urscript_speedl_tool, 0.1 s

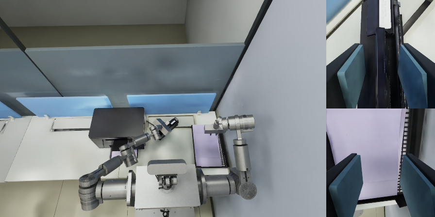R 398 1225 527, 14 99 10, 99 -14 -3, 34. L 42 1356 657, 40 79 46, 67 9 -74, 30. Camera 1447, 0 85 53, 100 0 0

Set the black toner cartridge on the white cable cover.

speedl(in_tool([0.000, 0.000, 0.000, 0.00, 0.00, 0.00]), a=5) # right
rq_move(150) # right
speedl(in_tool([0.000, 0.000, 0.000, 0.00, 0.00, 0.00]), a=5) # left
rq_move(161) # left
